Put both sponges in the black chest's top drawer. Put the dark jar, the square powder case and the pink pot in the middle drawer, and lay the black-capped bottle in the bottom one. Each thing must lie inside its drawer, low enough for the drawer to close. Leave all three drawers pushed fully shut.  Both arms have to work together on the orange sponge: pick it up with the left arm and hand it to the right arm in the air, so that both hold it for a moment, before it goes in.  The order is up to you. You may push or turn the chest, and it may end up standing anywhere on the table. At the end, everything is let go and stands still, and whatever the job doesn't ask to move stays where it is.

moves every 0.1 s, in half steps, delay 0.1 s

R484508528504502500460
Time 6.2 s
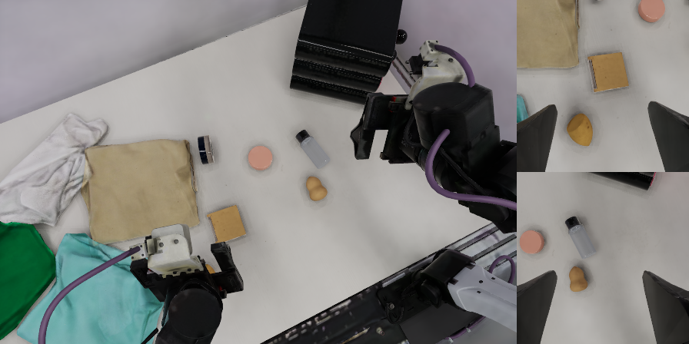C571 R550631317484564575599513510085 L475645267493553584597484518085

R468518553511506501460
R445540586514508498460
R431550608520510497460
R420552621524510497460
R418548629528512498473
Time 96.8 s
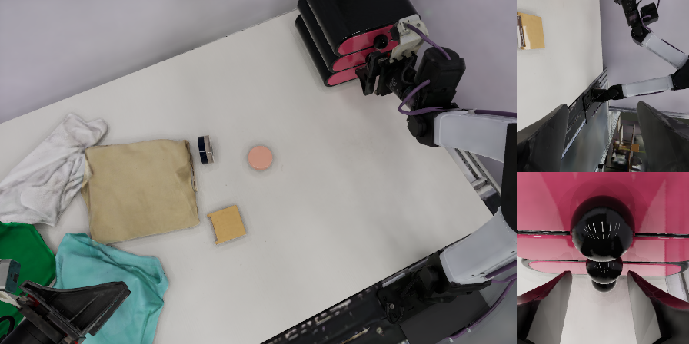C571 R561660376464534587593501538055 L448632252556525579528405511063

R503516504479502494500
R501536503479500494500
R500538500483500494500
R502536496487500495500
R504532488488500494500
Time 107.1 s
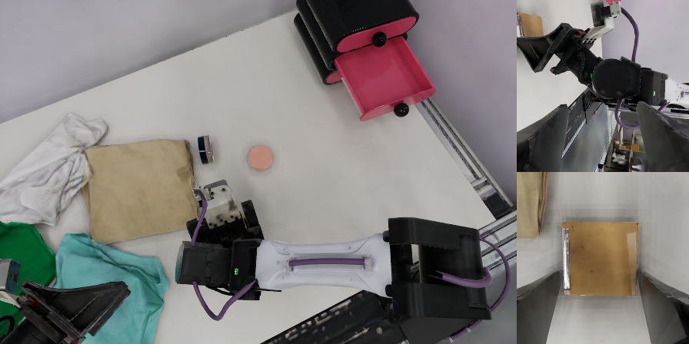C571 R482682282478574564594499534072 L448632252556525579528405511063

R500498500498500499488
R500498500498500499488
R500498500500500500488
R512470506499498497490
R522442514498496495490
R553416541498494495490
R576394566499492497490
R597382592499492502490
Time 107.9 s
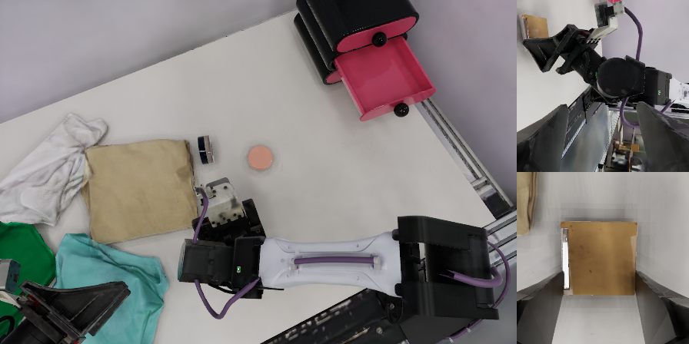C571 R486679284480575563594496535067 L448632252556525579528405511063

R614394599500492500490
R617414592497488496490
R613426583496484494490
R613434583496482494490
R610436583497480496490
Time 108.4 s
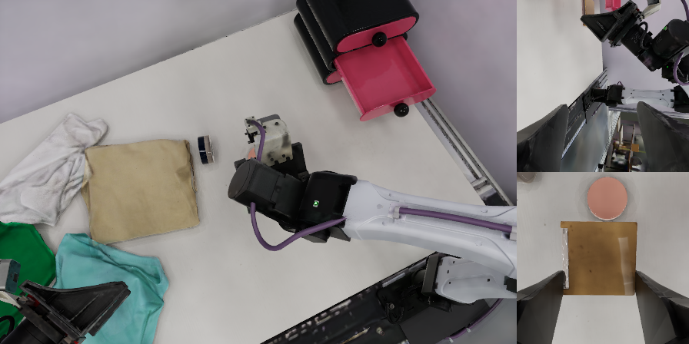C571 R506659304479574564595499532067 L448632252556525579528405511063

R612444584497478496490
R609450585499478497490
R608460587499476497490
R606468588500476500490
R604474591501476503490
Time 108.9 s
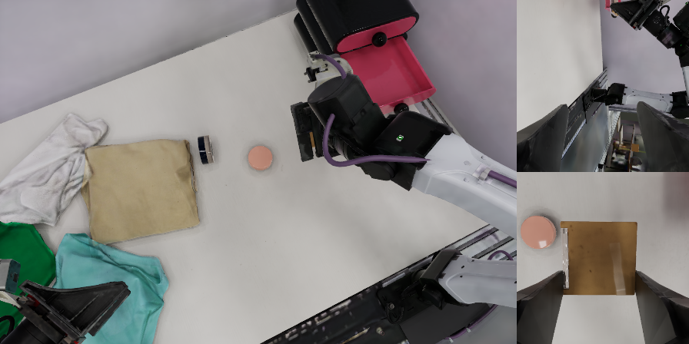C571 R530650325481576562595499531067 L448632252556525579528405511063

R599472596504476505490
R592470601508474506490
R587470610512474508490
R587476616512476506490
R588480617514478507490
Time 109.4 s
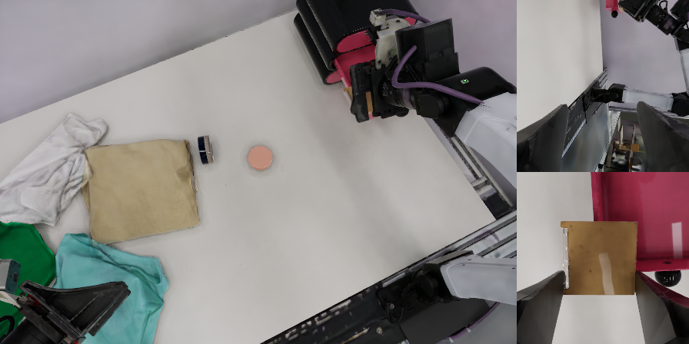C571 R556650343481579558595500531067 L448632252556525579528405511063

R577476609517482506490
R565472601519486507490
R532468570520486506490
R504464549520484506490
R489464530518484505490
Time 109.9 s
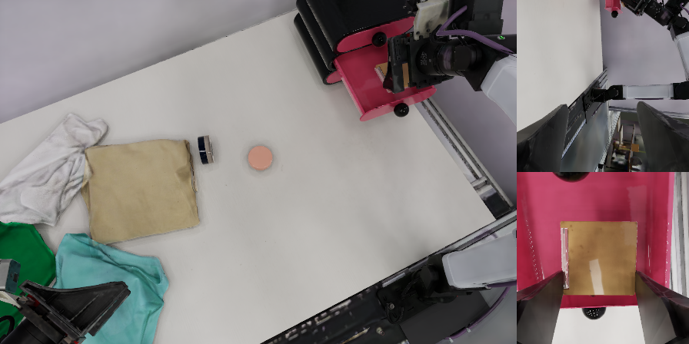C571 R573653357481580557595501530067 L448632252556525579528405511063

R486462527518486505490
R486464527518488505490
R487466525517488506490
R488468523515490506490
R493474519513494505490
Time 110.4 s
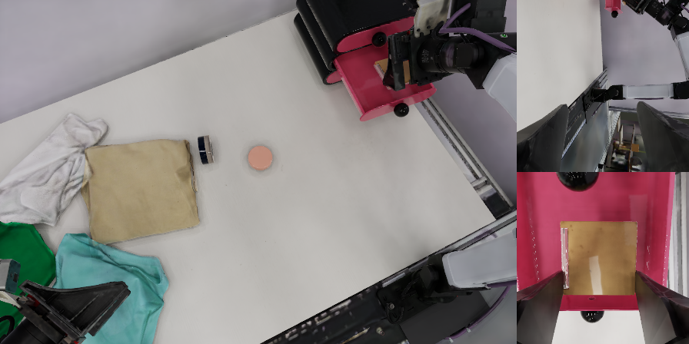C571 R571651359477578558594501535067 L448632252556525579528405511063

R498482513508498502490
R502492505
R504494500
R504496500
R504498497
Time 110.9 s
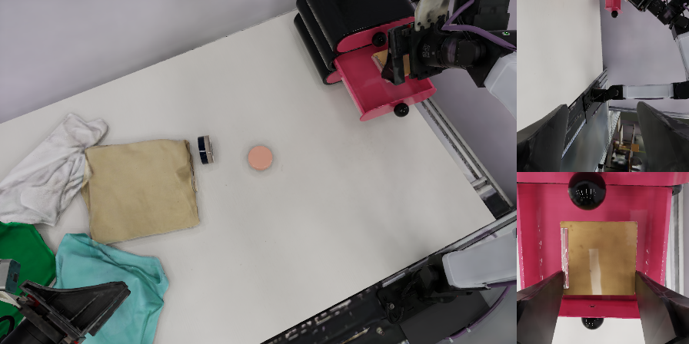C571 R570649361474575561593501537067 L448632252556525579528405511063

R504498497
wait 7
R501518507503500499490
R499536515
R492554529
R485576537
R479586550494500499490
R473590561494500499490
R472574555
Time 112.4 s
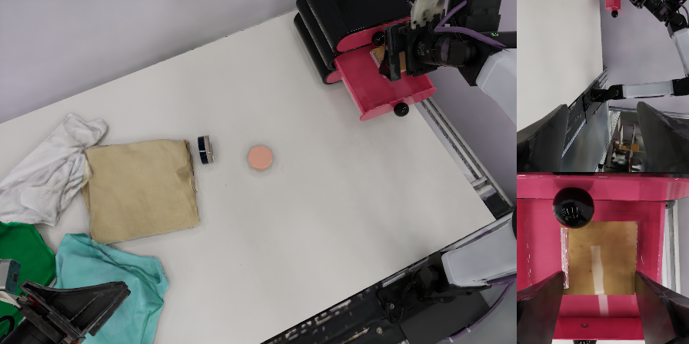C571 R571654367476574563593500536068 L448632252556525579528405511063

R469548552
R473532540
R476532528501498503490
R481534515
R482534509
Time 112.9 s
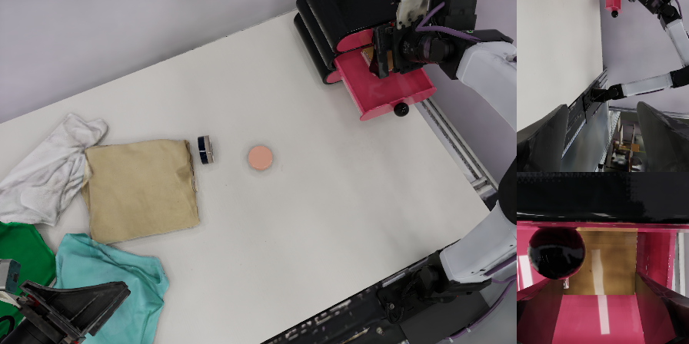C571 R569661373476574563593499536068 L448632252556525579528405511063

R481528506496498503514
R481524506497498501508
R481524506497498501506
R482526504
R485524503
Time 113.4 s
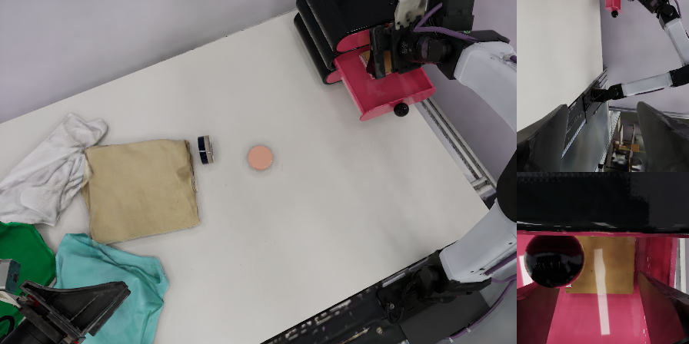C571 R568662374476574563593499537075 L448632252556525579528405511063

R491518500
R497508501
R505478478497502501500
R514456455493502501500
R499430428492500498500
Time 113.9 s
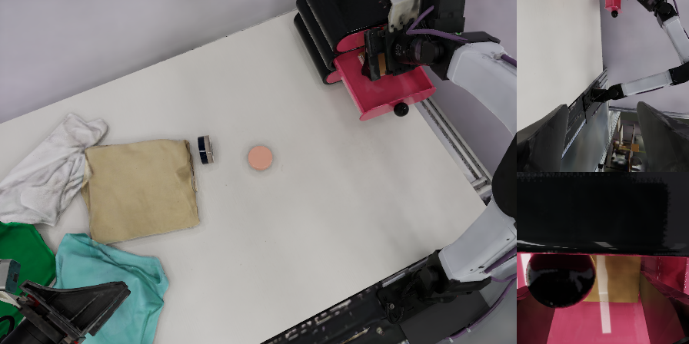C571 R566664374475575561593500537075 L448632252556525579528405511063

R482404403492498498500
R440406397493494496500
R402430393489490495500
R379470393484488492500
R378492395480490490500
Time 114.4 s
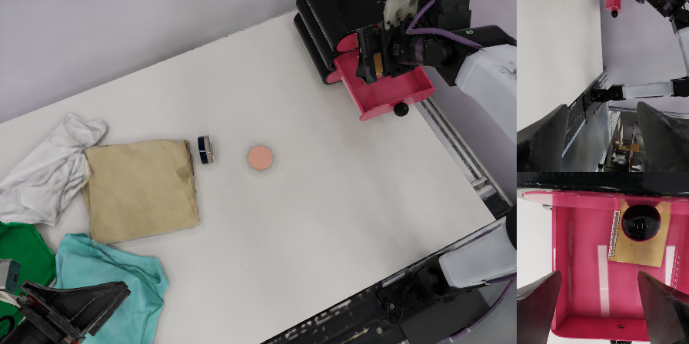C571 R555650361472575560591500542075 L448632252556525579528405511063

R389502401482492491500
R394500408487494491500
R395512415488494492500
R395526419490494493500
R400554424488496492500
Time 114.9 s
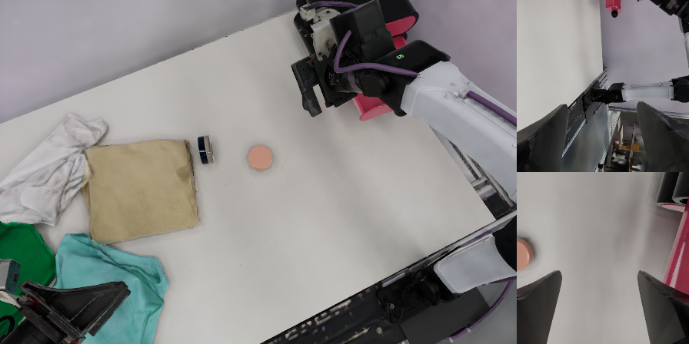C571 R527651344468581550584501554075 L448632252556525579528405511063

R405578427488496489500
R409590433488496489500
R409590436489494490500
R425580446491494491500
R438568455493496492500
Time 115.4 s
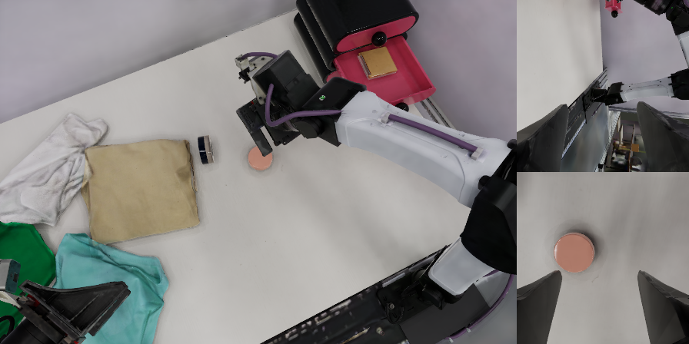C571 R504665328468586539579501562075 L448632252556525579528405511063

R466536478498500495500
R486508497
R501492507
R508490511
R510492507
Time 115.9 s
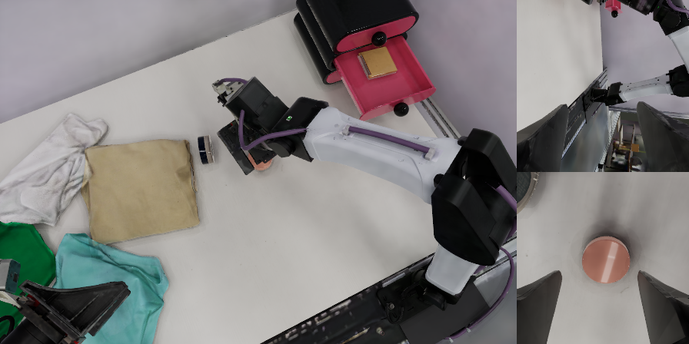C571 R497672323469588536577501564075 L448632252556525579528405511063

R510494507
R509494505
R507494504
R505494503
R504494500
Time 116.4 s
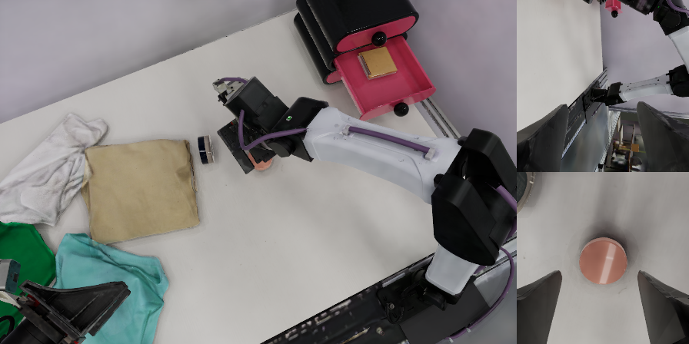C571 R498672324470588538578500563075 L448632252556525579528405511063

R504496500
R504496497
R504496497
R502496496
R502496496
R502496496
R503496499
R500496500
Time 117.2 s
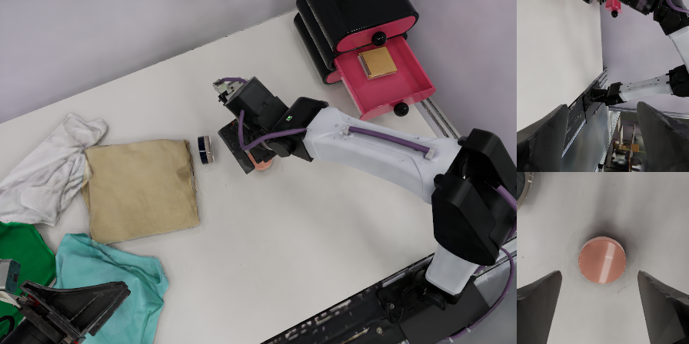C571 R498672324470588537578500563075 L448632252556525579528405511063

R500496500
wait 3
R498524504
R496548507501498503500
R497562505
R504576502
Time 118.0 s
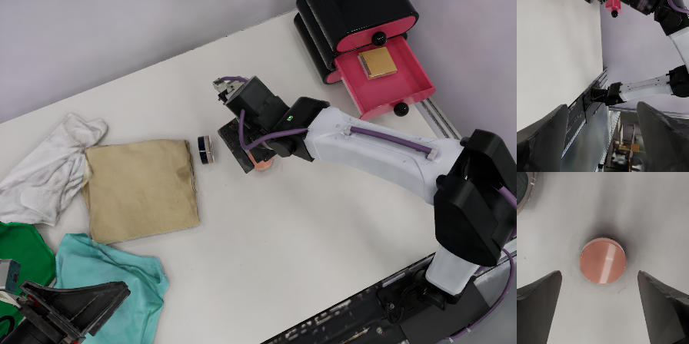C571 R497672324469587539578500563075 L448632252556525579528405511063

R507576499497498496500
R507574499496498495500
R506564501496498495500
R510560498494498495500
R511556497495498493500
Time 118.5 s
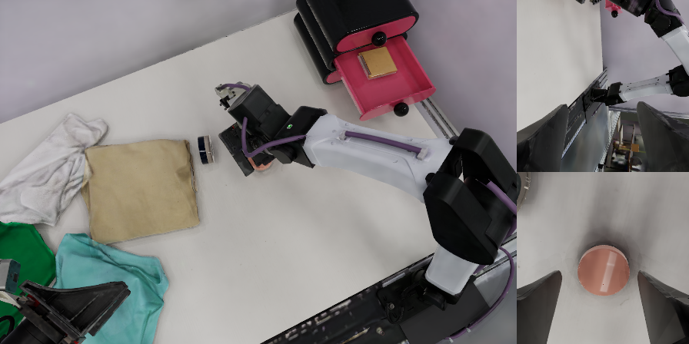C571 R497677324468586540578501563075 L448632252556525579528405511063

R511552497495498493500
R512552495495498493500
R513552496495498493500
R513548496495498493500
R508530497496498495500
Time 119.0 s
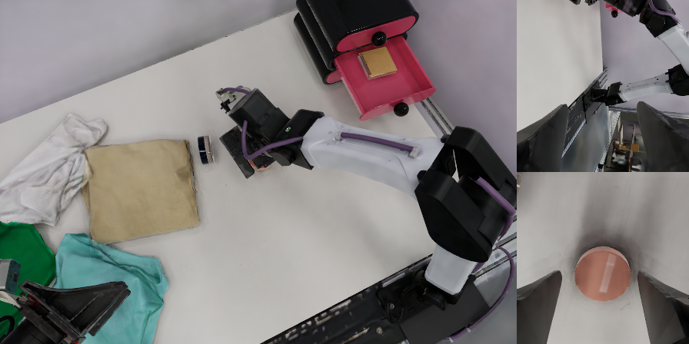C571 R498681324469587538578500563075 L448632252556525579528405511063

R500508500
R495496502
R498498499
hold
hold
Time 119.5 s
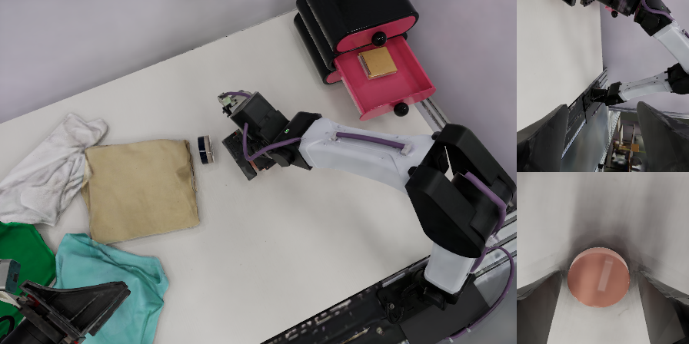C571 R499684324470588537577500563075 L448632252556525579528405511063

R500498500500500500468
R500498500500502500468
R500498500500502500476
R500498500500502500488
R500498500500502500488
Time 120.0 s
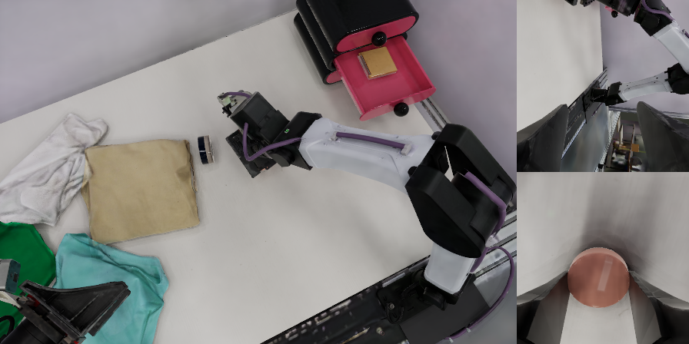C571 R499684324470588537577500563055 L448632252556525579528405511063

R500498500500502500488
R515468501499502497490
R530438502496504495490
R570406522496512495490
R602376541498520499490
R620354559503524504490
R623350563504522505490
R624368561505520503490
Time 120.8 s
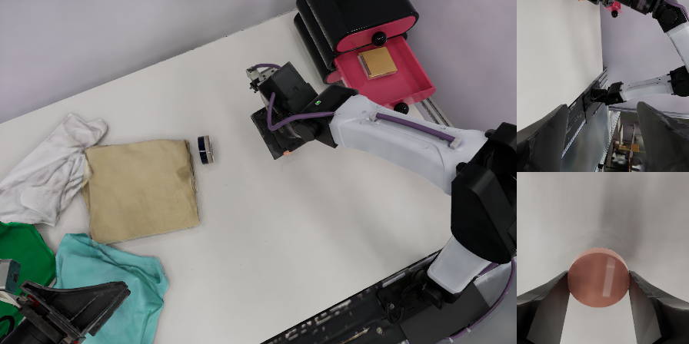C571 R514671331477589538585500553055 L448632252556525579528405511063

R626388556502518501490
R636408554500520500490
R641418559502522501490
R643430562504524502490
R642440564505524503490
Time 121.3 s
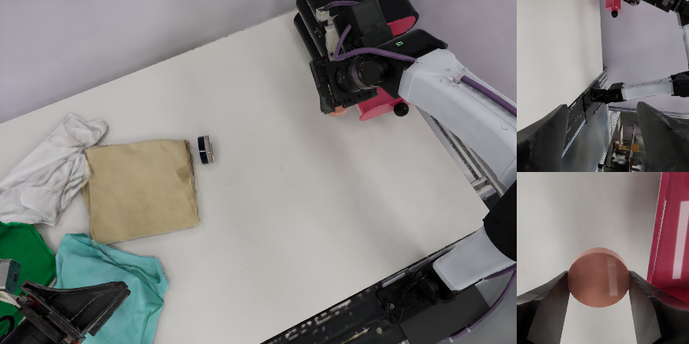C571 R541656346485589543594500535055 L448632252556525579528405511063

R642454566505524503490
R639470567505522503490
R622486560504520502490
R601500552500516500490
R555500533500506500490
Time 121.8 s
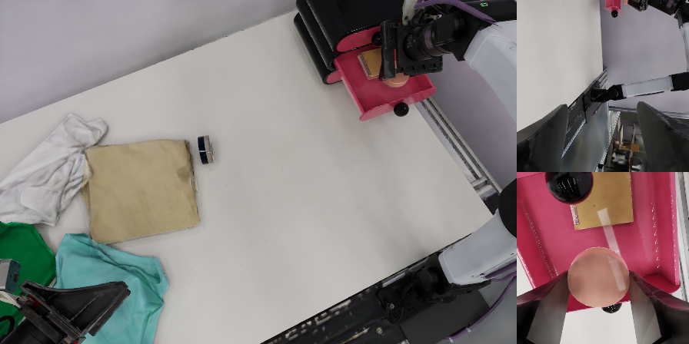C571 R573652360495588547599500511055 L448632252556525579528405511063

R518490518
R496482507504494502490
R490478506504494502490
R490478506504494502490
R490478506504496502490
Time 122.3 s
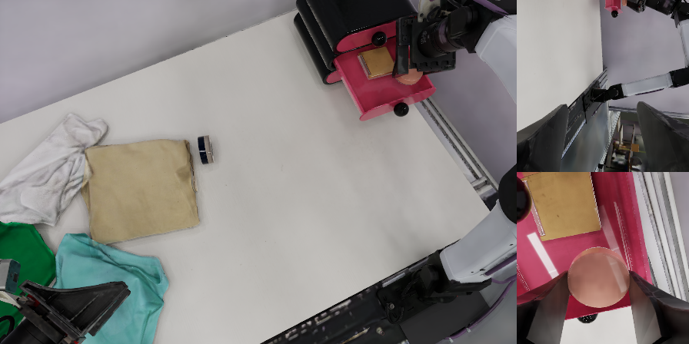C571 R577653362496589546600499509055 L448632252556525579528405511063

R493484505
R494494499
R495500497
R496500498
hold
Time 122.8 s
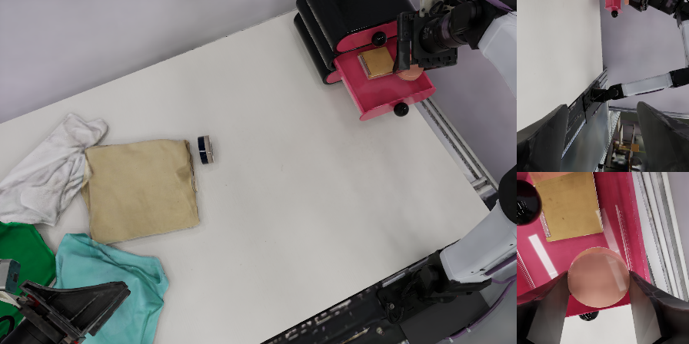C571 R577651363495588547599500511055 L448632252556525579528405511063

hold
hold
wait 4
R493524505504502502490
R488548510506504501490
R488568505
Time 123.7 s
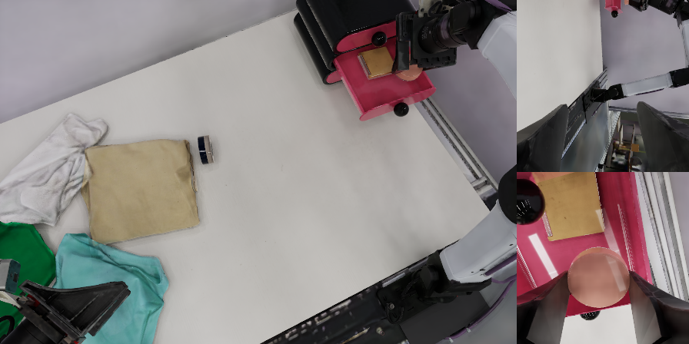C571 R576652363495588548599500511055 L448632252556525579528405511063

R494578499502502501490
R500562500502504501490
R503548504502506501490
R504536505
R504532500
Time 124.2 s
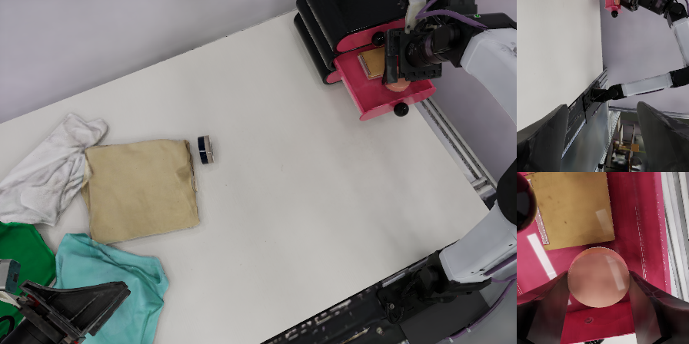C571 R574661362494588548599500513055 L448632252556525579528405511063

R504528497500506500514
R505524496497506501506
R505524494497506501505
R505522494
R505522494
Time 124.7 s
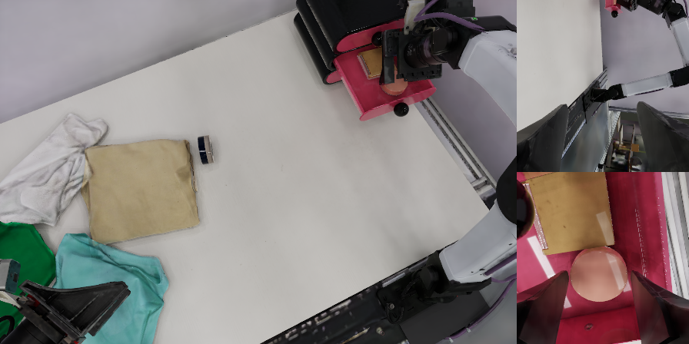C571 R574662363494587549599500513062 L448632252556525579528405511063

R505516494
R504508500
R502470496498500499500
R498436490496498500500
R453416478500476504522
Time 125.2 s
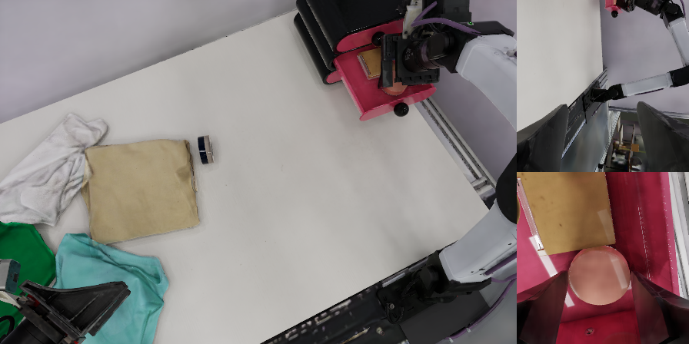C571 R574664362494588546599501511062 L448632252556525579528405511063

R405402471508454511522
R359416450511434514517
R330416437513420518500
R324424435519416521500
R327438434520416522500
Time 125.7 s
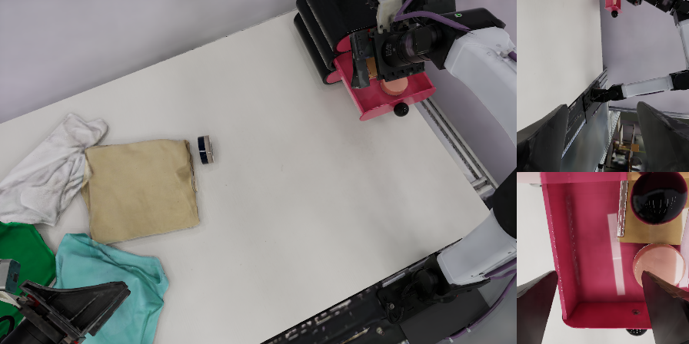C571 R555654358477586546593506536083 L448632252556525579528405511063

R330462433520416522500
R329478435523416525500
R330490437524416528500
R329492439525416531500
R327494443527416532500
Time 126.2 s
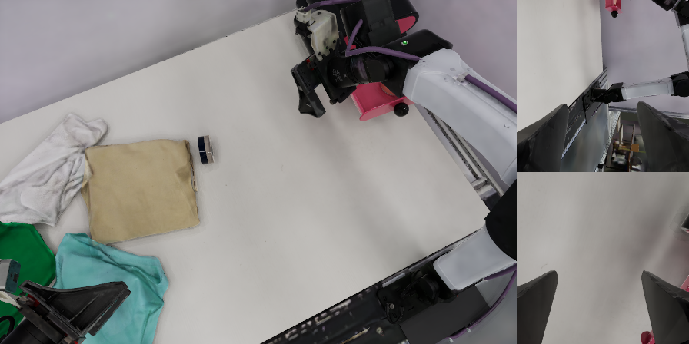C571 R523654345447578533565512575083 L448632252556525579528405511063

R324504444525414531500
R327520438521414529500
R331524436519414528500
R332512438520416531500
R328492446525418535500
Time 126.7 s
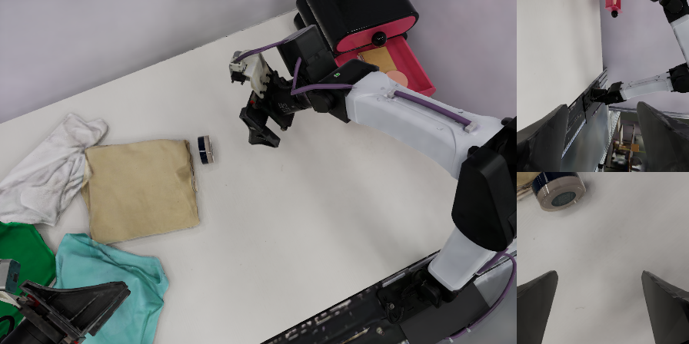C571 R493662332428569508522512597083 L448632252556525579528405511063

R345478456523430534500
R366476463520440531500
R415470477515458523500
R453466487511472519500
R479464494508482515500
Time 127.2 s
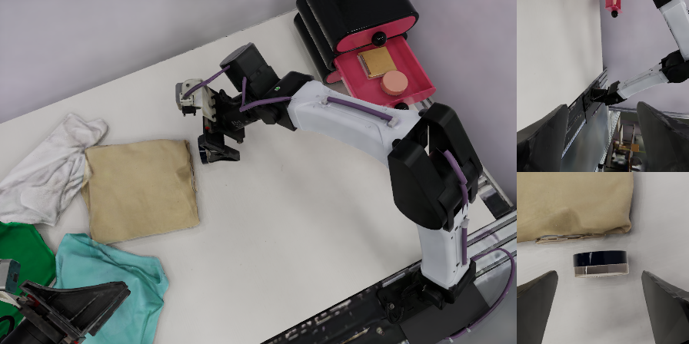C571 R470667325421560487488506599083 L448632252556525579528405511063

R484462496507486513500
R484462496505488512500
R486464497505488512500
R487468498504490509500
R493480496502494505500
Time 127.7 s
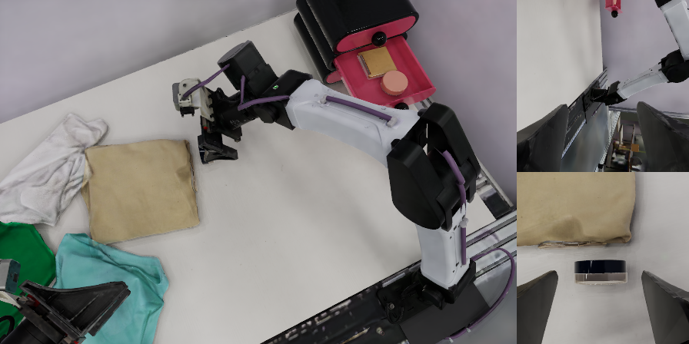C571 R468664325419557485484503599083 L448632252556525579528405511063

R499490497
R503498495
R504500497
R504500497
hold
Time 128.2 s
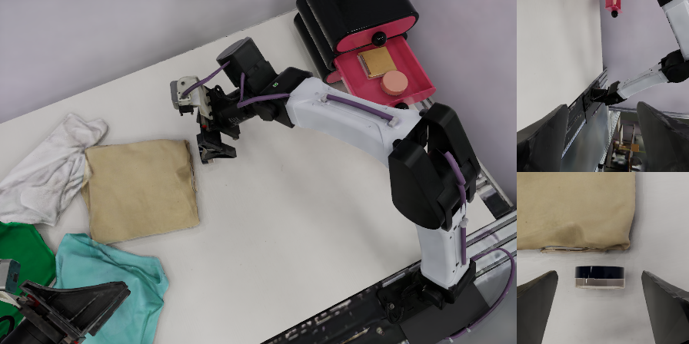C571 R467663325419556483481502598083 L448632252556525579528405511063

hold
hold
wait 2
R497526505503502504500
R495556509504502505500
R498576508
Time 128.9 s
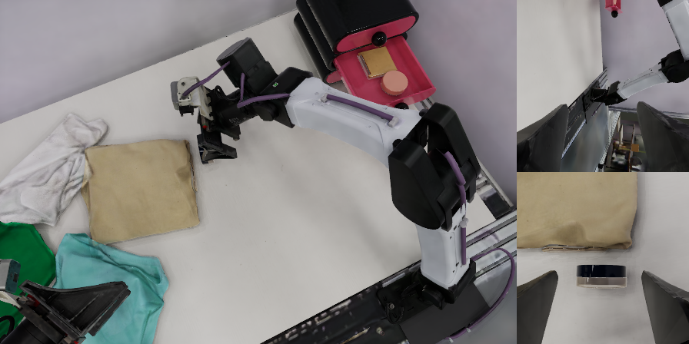C571 R467663325419556483481502598083 L448632252556525579528405511063

R504594502500502500500
R504590502
R506584501497502496500
R506564501
R506548501
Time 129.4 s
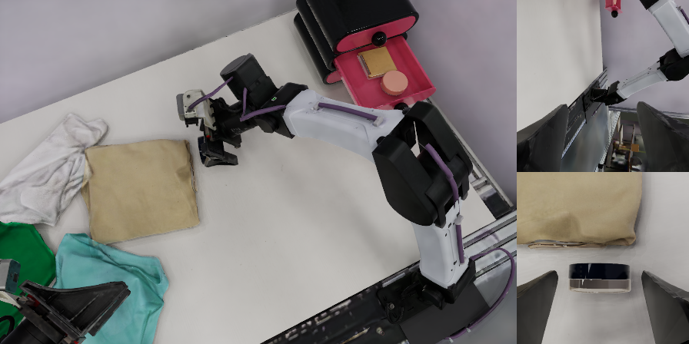C571 R467673324418555484482502598083 L448632252556525579528405511063

R506538501
R507538499
R507540499
R508540497
R508538497
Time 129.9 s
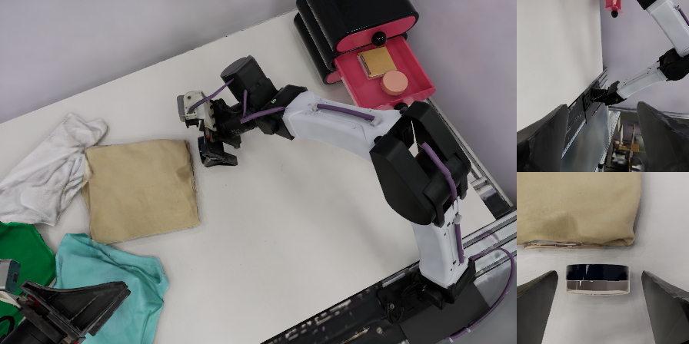C571 R467674325418554484482501598083 L448632252556525579528405511063

R505528498
R502512501
R498498504
R498494504
R501496503
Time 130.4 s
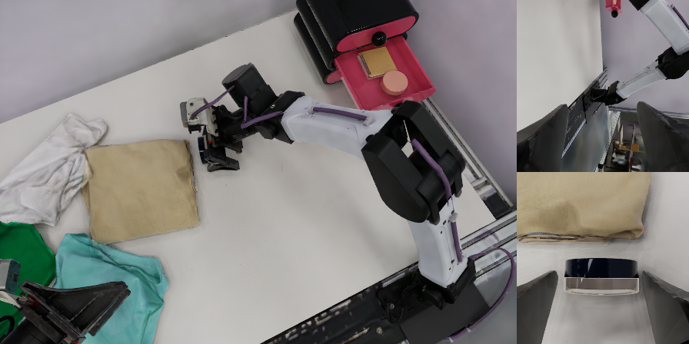C571 R468678324419556483482502598083 L448632252556525579528405511063

R501496503
R501496503
R500496500
R500496500
R500496500
R500496500
R500496500
R500496500
R500496500
R500496500
R500496500
R500496500
R500496500
R498496499500500500467
R498496499500500500467
R500496500500500500476
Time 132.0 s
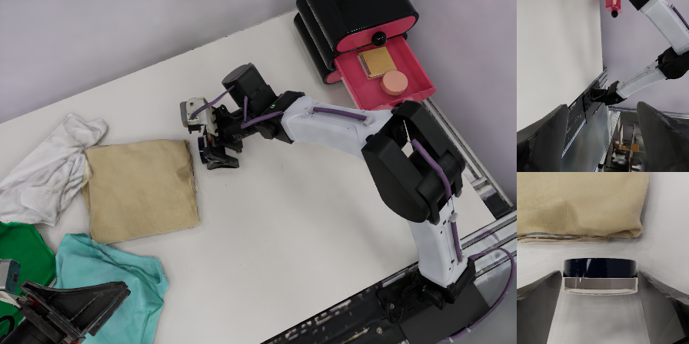C571 R468678324419556484482502598069 L448632252556525579528405511063

R500496500500500500488
R500496500500500500488
R500496500500500500488
R516476499501500494490
R534456499501498485490
R573434511511498470490
R605412527521496459490
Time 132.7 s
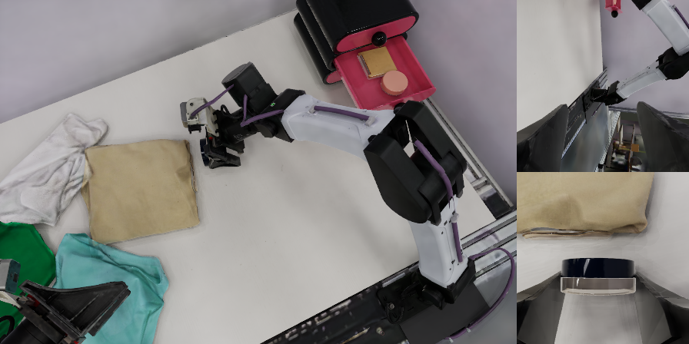C571 R470678323422560483482505598064 L448632252556525579528405511063

R631392547533496454490
R647390555535496448490
R660404553535496444490
R666422545533494440490
R675438540530494437490
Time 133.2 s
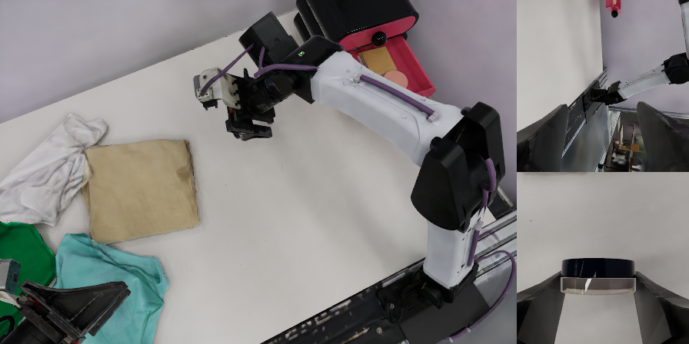C571 R491658333439579496483492598064 L448632252556525579528405511063

R679444540529492434490
R683450542521488428490
R685454543512484423490
R682468548508484419490
R684500549499484414490
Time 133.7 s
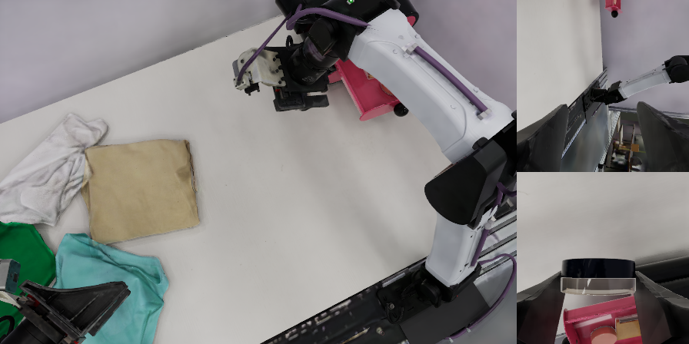C571 R520644344470595510476482595064 L448632252556525579528405511063

R684534545492486410490
R681538546489486411490
R655528539491488426490
R628520534493490440490
R583512522496492460490
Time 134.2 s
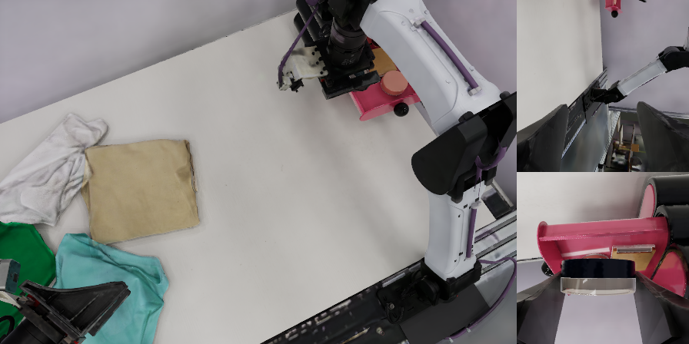C571 R550647354515598510467496594064 L448632252556525579528405511063

R548510511496492473490
R528510503494494481490
R519514498491494486490
R517514497491496486490
R514516498492496489490
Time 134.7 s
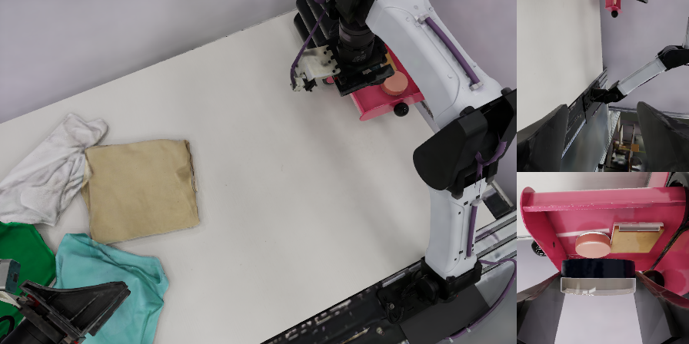C571 R555646356522597511466497594064 L448632252556525579528405511063

R513514497492496489490
R509510500495498493490
R507504499
hold
R502496501
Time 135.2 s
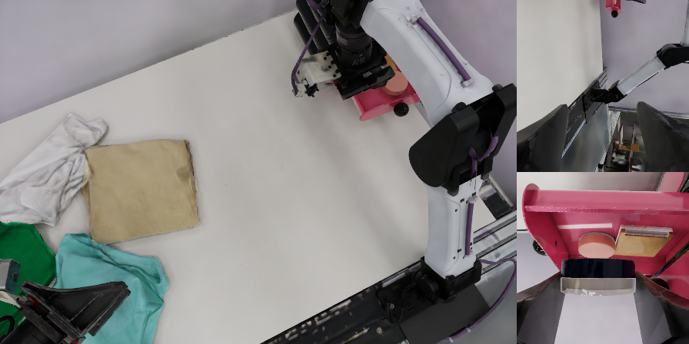C571 R556649356527596508464503593064 L448632252556525579528405511063

R499494502
R499496502
hold
hold
hold
